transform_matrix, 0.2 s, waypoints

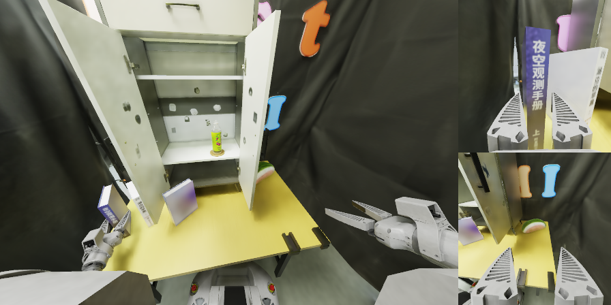R 194 -400 343, 84 22 -49, 25 -97 1, 119. L 305 606 134, 94 34 -10, 34 -94 2, 79. Base. Camera -115 24 765, 86 0 -51, 0 -100 0
right matrix: 0.473 0.254 0.844 0.194 0.130 -0.967 0.219 -0.400 0.872 0.006 -0.490 0.343; gripper: 0.119
left matrix: 0.089 0.340 0.936 0.305 0.058 -0.940 0.336 0.606 0.994 0.025 -0.103 0.134; gripper: 0.079
base: 0.000 0.000 0.000

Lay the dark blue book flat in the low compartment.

right matrix: 0.473 0.253 0.844 0.194 0.130 -0.967 0.217 -0.400 0.872 0.007 -0.490 0.343
left matrix: 0.090 0.341 0.936 0.309 0.060 -0.940 0.336 0.608 0.994 0.026 -0.105 0.134; gripper: 0.078
base: 0.000 0.000 -0.001
